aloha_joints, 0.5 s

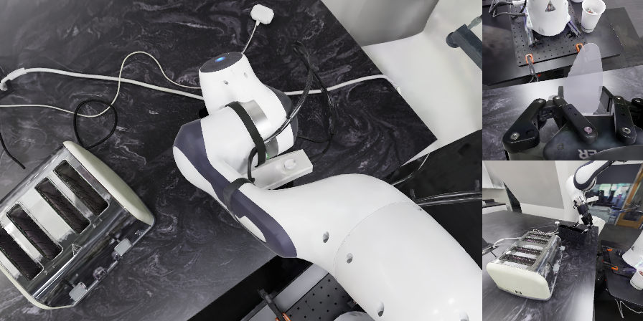R joints 1 3 -9 -125 6 90 4, 360 -20 168, -59 18 -79, 27 96 2, 57. Camera 325 83 1029, 17 -15 -97, -65 -76 0
[0.019, 0.048, -0.151, -2.179, 0.100, 1.578, 0.073, 0.64]

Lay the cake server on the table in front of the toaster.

[0.052, -0.261, -0.099, -2.251, 0.108, 1.444, 0.270, 0.19]
